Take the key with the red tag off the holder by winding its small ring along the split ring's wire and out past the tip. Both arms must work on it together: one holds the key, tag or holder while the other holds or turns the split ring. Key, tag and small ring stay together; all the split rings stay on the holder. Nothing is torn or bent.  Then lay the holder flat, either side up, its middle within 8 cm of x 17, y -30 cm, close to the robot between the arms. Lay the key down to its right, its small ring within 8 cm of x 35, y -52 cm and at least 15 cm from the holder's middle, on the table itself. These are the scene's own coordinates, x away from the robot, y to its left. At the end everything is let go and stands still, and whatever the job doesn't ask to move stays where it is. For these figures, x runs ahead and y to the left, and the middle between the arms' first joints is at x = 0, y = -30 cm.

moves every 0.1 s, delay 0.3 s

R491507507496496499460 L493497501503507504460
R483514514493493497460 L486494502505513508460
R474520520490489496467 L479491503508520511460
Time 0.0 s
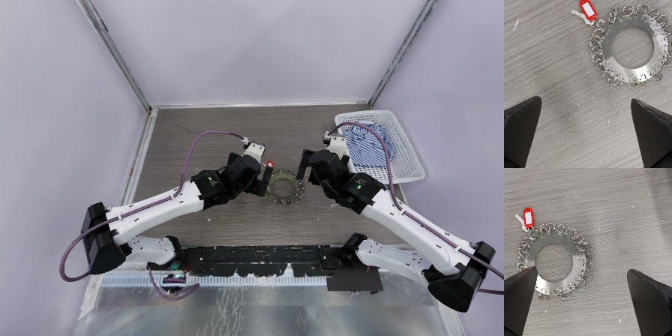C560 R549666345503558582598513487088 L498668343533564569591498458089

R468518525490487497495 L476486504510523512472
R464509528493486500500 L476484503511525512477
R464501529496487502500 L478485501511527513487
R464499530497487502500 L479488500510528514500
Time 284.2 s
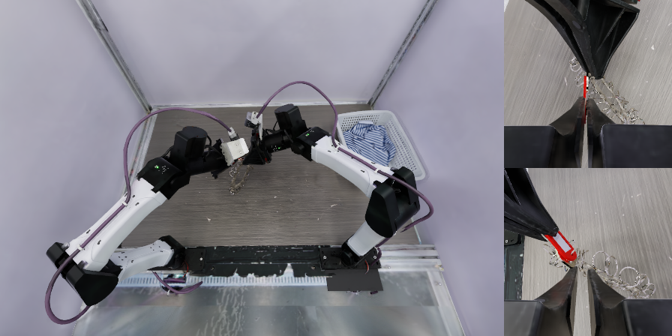C560 R488658348407536498509529595011 L488646345568553550539532414004

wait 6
R497499500
R495498499
R495498499
R495498500
R497498500
R498498501
R498499501
R498499501
R498499501
R498499501
R498499501
R498499501
R498499501
R498498501
R498498501
R498499501
R498499501
R498499501
R498499501
R499498501
R499498501
R499498501
R499498501
R499498501
R499498501
hold
hold
hold
hold
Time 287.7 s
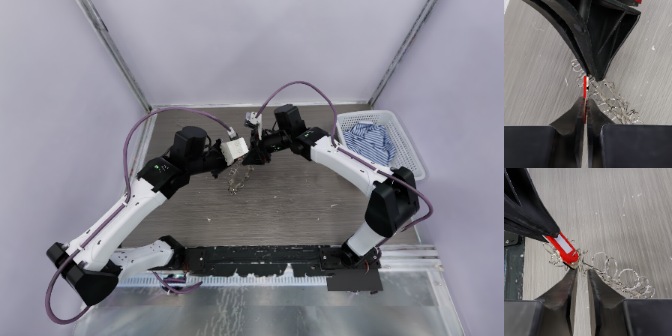C560 R488658347407537498509529595011 L488646345569552551539532414004

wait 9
R501502500
R502505499
R500505498
R499506498
R499506498
R499506498
R500505498
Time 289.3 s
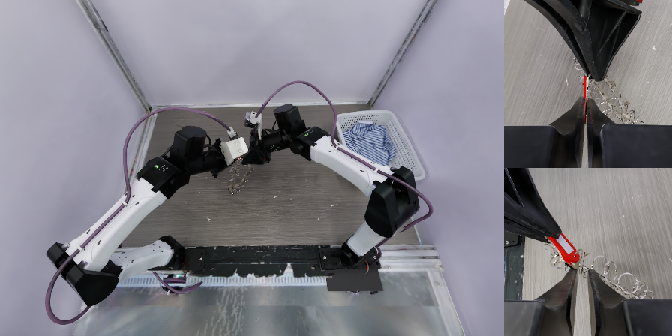C560 R488657348407536498509529595011 L488646345568552551539532414004

R500504498
R501504499
R500504499
R501504498
R501504498
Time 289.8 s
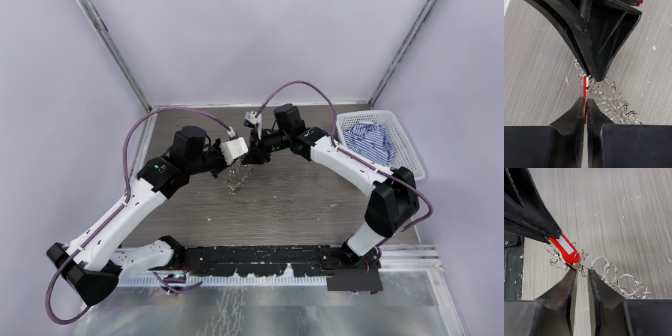C560 R487657348407536498509529595011 L488646345568552551540532414004

R501504499
R501504499
R501504499
R501504498
R501504498
R501504499
R501504499
R501503499
R501502499
R501502498
R501502499
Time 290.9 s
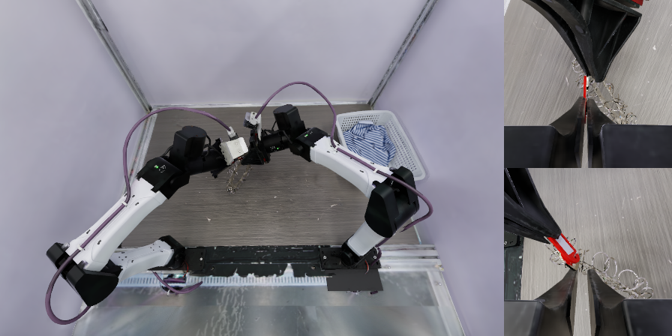C560 R487658348407536498509528596011 L488646345568552551540532414004

R501502499
hold
hold
hold
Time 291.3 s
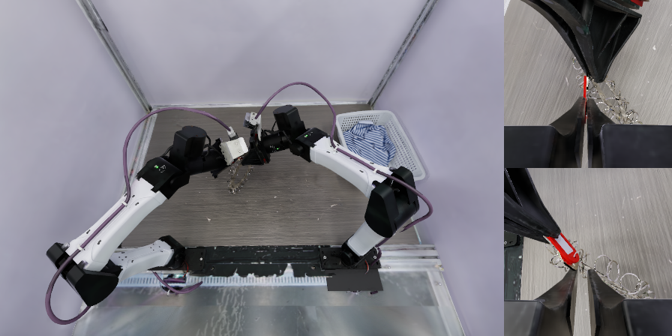C560 R487658348407536498509528595011 L488646345568552551540532414004

hold
hold
hold
hold
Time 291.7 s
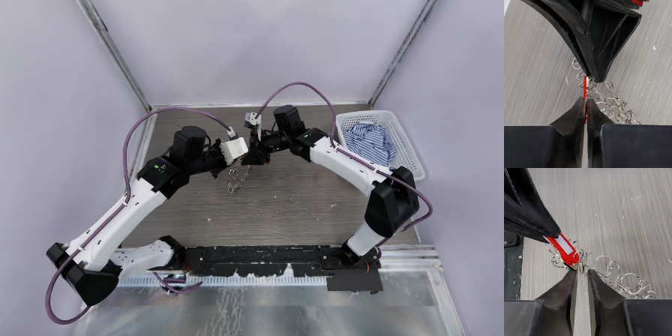C560 R487658348407536498509528595011 L488646345568552551540532414004

hold
hold
hold
hold
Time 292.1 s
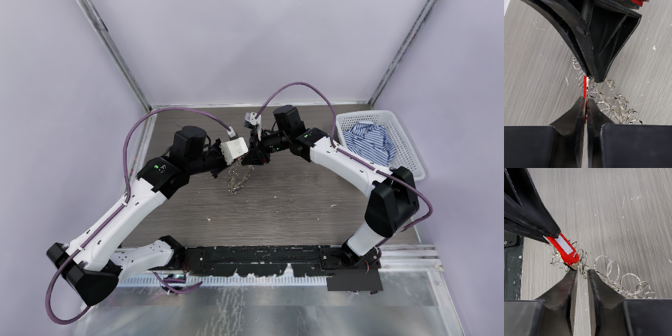C560 R487658348407536498509528595011 L488646345568552551540532414004

hold
hold
hold
hold
hold
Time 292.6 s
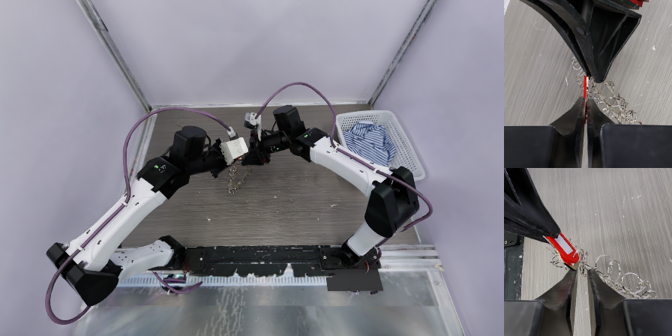C560 R487658347407536498509529595011 L488646345568552551539532414004

hold
hold
hold
hold
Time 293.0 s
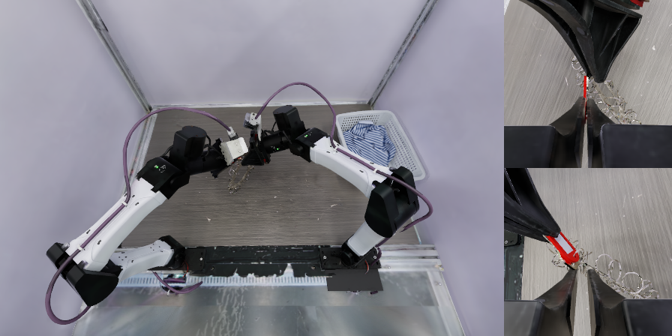C560 R487658347407536498509529595011 L488646345568552551539532414004

hold
hold
hold
hold
hold
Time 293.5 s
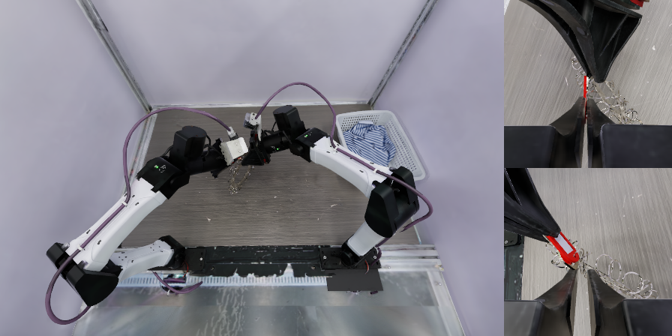C560 R487658347407536498509529595011 L488646345568552551539532414004

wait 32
R500499500500500500495
R500499500500500500495
R500499500500500500495
R500499500500500500496
hold
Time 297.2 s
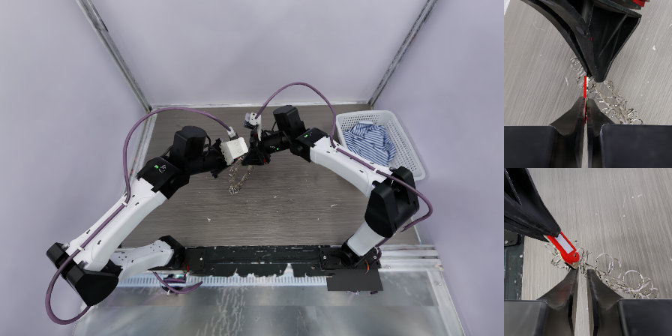C560 R487658347407536498509529595006 L488646345568552551539532414003

hold
hold
hold
R500500500500500500504
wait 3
R500500500496502503490 L499500500498501503497
R500500500491503507498 L498499500496501506497
R501500500487504510498 L496498500494502509497
R501500500486504512498 L495498501493502510497
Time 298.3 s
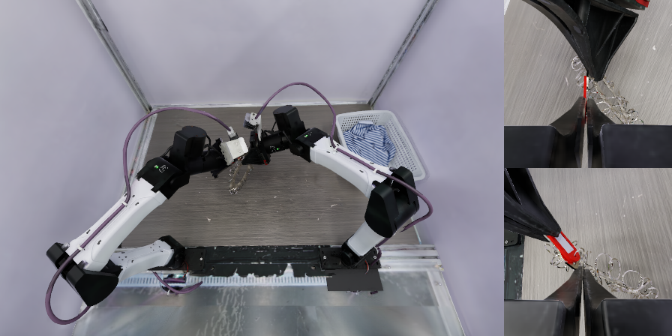C560 R487658347407536498509529595002 L488646345568552551539532414003

R501497501484504514498 L494496501493501510497
R501496501482504515498 L493494501492500509497
R501496501481504516498 L492494501491499509497
R501496502480503516498 L492495500491498509497
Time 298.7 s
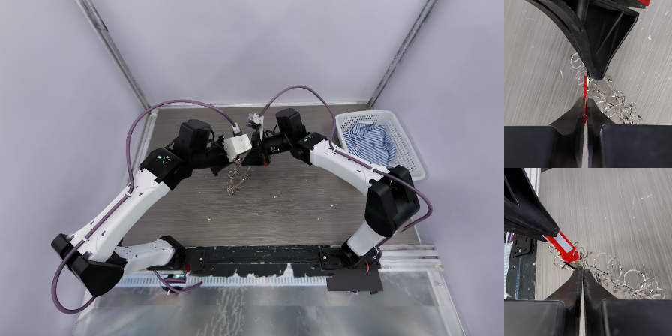C560 R487660347404529496509542590002 L488647346565561546536528411003

R500498502480502516498 L491497500489494508497
R500499503480501516498 L491499499488491506497
R500500502480500516498 L491500497486488505497
R502499502481499516498 L492499496485486504497
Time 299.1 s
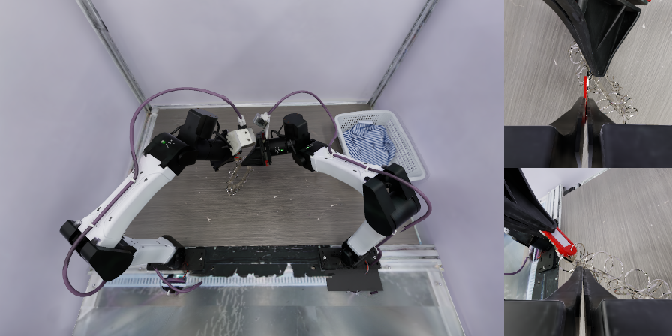C560 R487659347401515496505559581002 L488646347559570539535522409003

R502498502483499516498 L492498495484482501497
R503497501485500515498 L493498494483479497497
R504497501486501515498 L494498492482476495497
R504496501486501515498 L494498492482475493497
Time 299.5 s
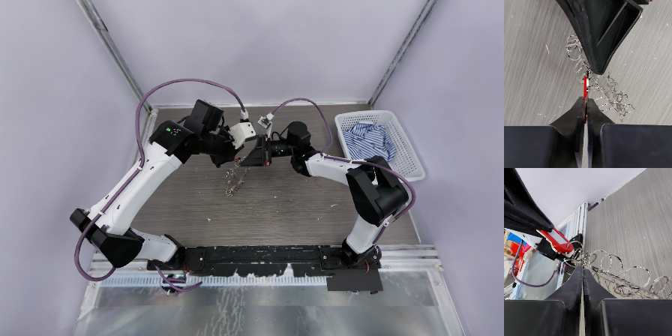C560 R486660347400500493495573568002 L487647348552578535541513410003

R504495502490502512498 L495497494486481495497
R504496503494503508498 L496498494490487496497
R504495504497504505498 L496497495493492497497
R504495505498505504498 L496498496495495498497
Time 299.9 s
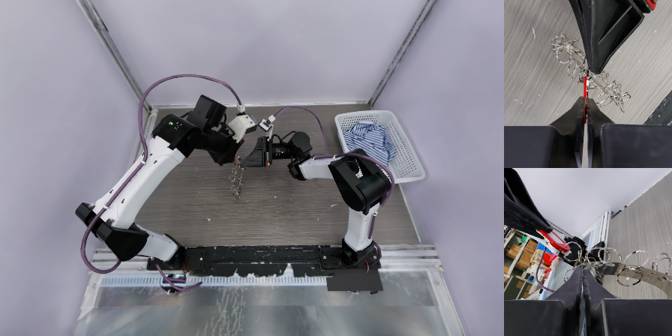C560 R486660347401487490483581556002 L486648348548581534557500418004

R503497506499506503498 L495500496495496499497
R503498506499506503498 L495501495496497500497
R502498506500505503498 L495501496496498500497
R501498506500504502498 L497500496
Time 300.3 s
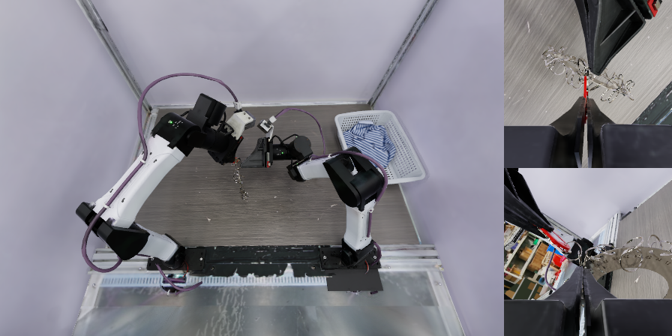C560 R487660346402483489480583553002 L486647348548581534563496422004

R500498505500503501498 L498500497
R500500503 L499501498
L500502498
L500501498
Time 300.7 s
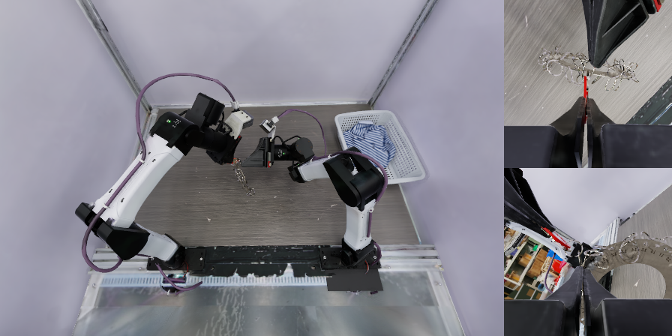C560 R487659347402481493480582553002 L485647348547582533565493424004

L500501498
L500501498
hold
hold
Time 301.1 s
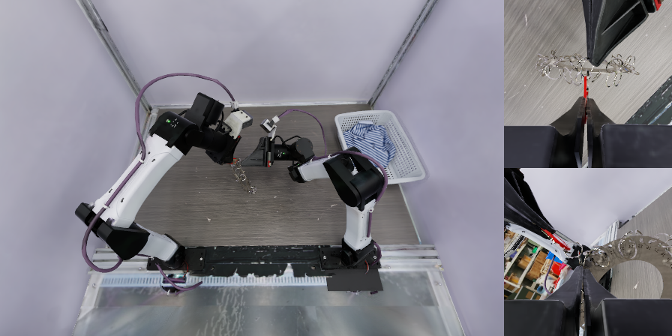C560 R487659347402480493480582553002 L485647347547582533565493424004

hold
hold
hold
hold
hold
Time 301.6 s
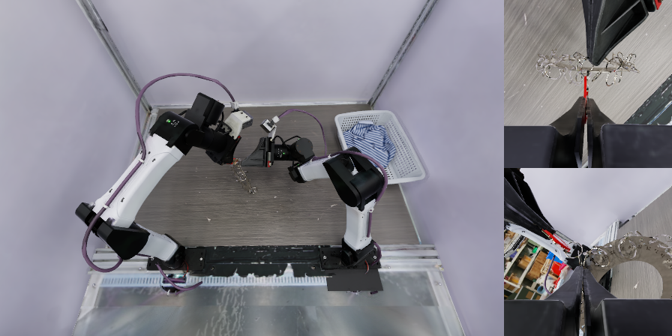C560 R487659347402480494480582553002 L485647347547582533565493424004

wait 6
L500501499497494497497
L499501498493488495497
R500500500500500501498 L499502497489482492497
L500502496487479491497
L501503495486477490497
L501502495486476490497
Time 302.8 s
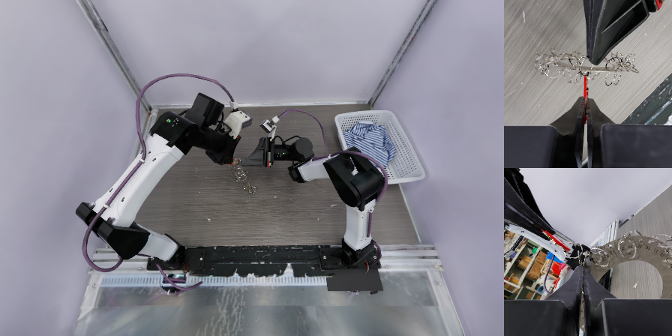C560 R487659347402481494480583553002 L484648347546583532568490427004

L501502495486475489497
L501501496487475489497
R499498500 L501500496487474489497
L502500496487474489497
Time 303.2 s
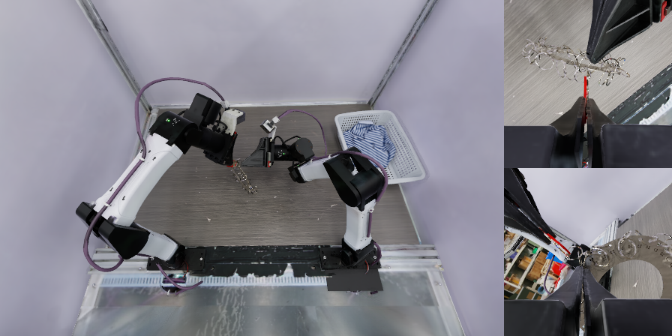C560 R487660347402481494481583552002 L483649347546583530579477444004

L502501496486474489497
L502501496486474489497
R499498500 L503501496486474488497
R499498500 L503501496486474488497
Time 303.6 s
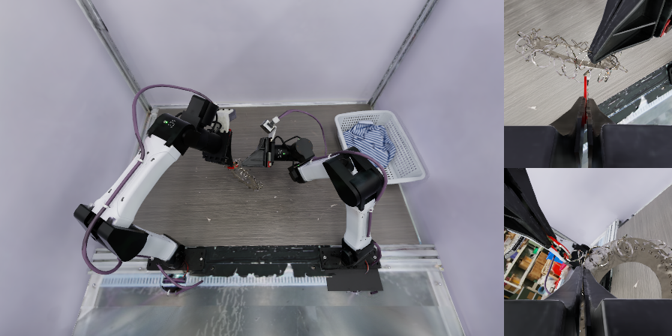C560 R488660347402481494480583552002 L482651347546583531587464466004

R499498500 L504501495486474488497
R499498500 L504501495485474488497
R499498500 L505501495485475489497
L505502496485476489497
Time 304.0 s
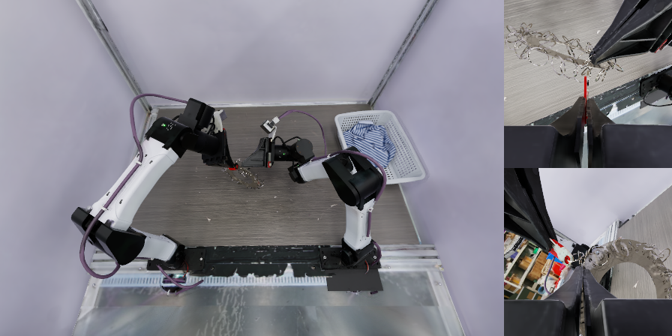C560 R488660347402480494480583553002 L481652346546583531588454491004

L505502496486477490497
L505502496486477490497
L506502496486477489497
L506502496486477489497
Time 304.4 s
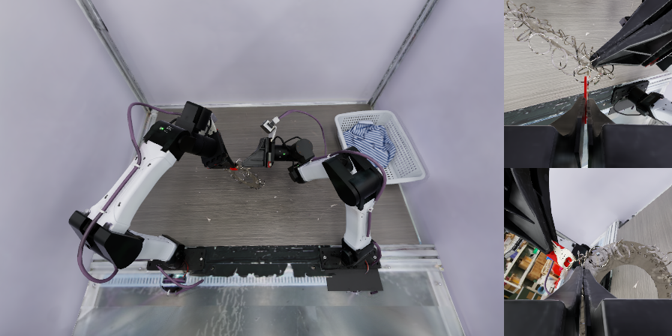C560 R488660347402480494480582553002 L480654346546583532583447518004

L507502495486478489497
L507501495486478490497
L507500496490484492497
L506500496493490494497
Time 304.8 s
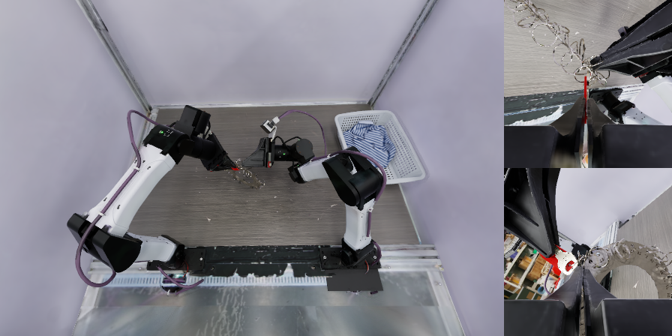C560 R488660347402480494480582553002 L480655345546583532573444540004

L506500495496495496497
L506500495498498496497
L505500495499499497497
L505500495
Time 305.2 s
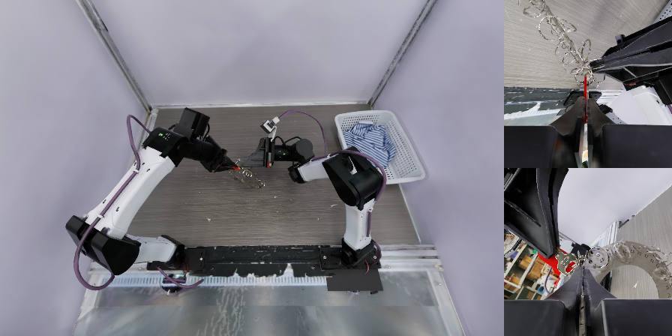C560 R488660347402480494480582553002 L479656345545583532562445556004

L505499495
L505500496
L505500496
L504500496
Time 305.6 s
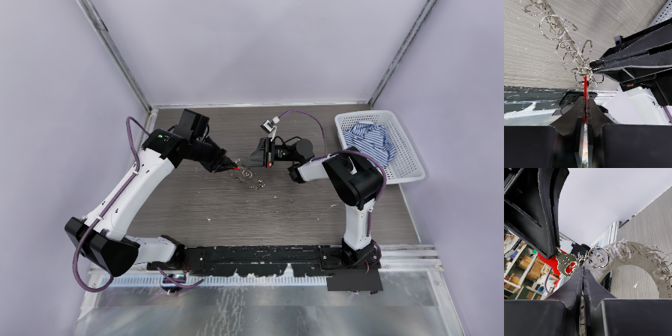C560 R488660347402480494480582553002 L479656345546583533560444558004

L504499496
L504499496
L503499497
L503499497
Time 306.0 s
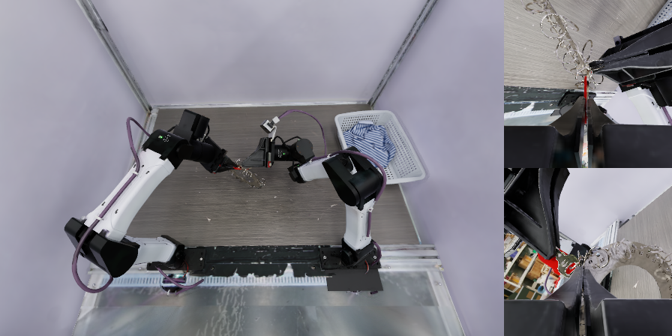C560 R488660347402480493480582553002 L480656345546583533559444558004

R500499502 L503499497
L503499497
L503499497
L502499497
L502499497
L502499497
L502499497
L502499497
L502499497
L503499497497498497497
L504499496495495496497
L505499495493492495497
L506499494492490494497
R499499502 L506498495492490494497
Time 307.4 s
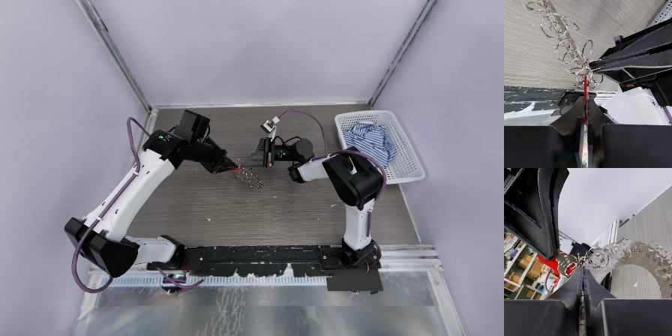C560 R488660347402480493479582553002 L480656344545583533559444559003

R499499502 L507498495493491494497
R499498503 L508498496493492494497
R499498503 L509498496493492494497
R499498504 L508498496495495495497
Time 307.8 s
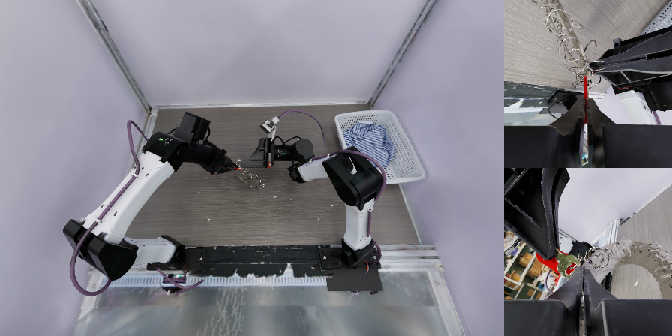C560 R488660347402481492479582553002 L480657343545583533551446567004

R499498504 L508498496496498495497
R500498504 L508498496497500496497
R499498504 L508498496498501496497
R499498504 L507498496499502497497
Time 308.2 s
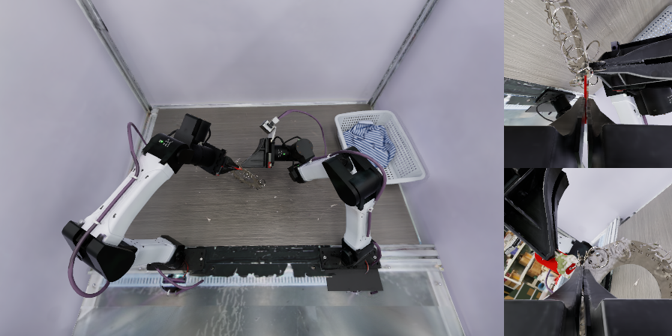C560 R488660347402481492479582553002 L480657343544583533544448573004

R499498504 L507498496499502497497
R499498504 L507498497499503497497
R499498504 L507498497499503497497
R499498504 L507498497499503497497
